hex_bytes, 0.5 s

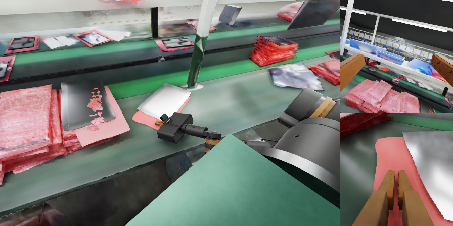R -18 594 462, -73 45 51, 56 0 83, 3. L -493 -38 -246, -61 -28 74, 79 -30 54, 72. Base. Head -41 50. Camera 613, 5 75 66, 100 -6 0

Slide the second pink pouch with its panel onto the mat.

75E8356C68078057FCF88800800800800800800000800800800800800
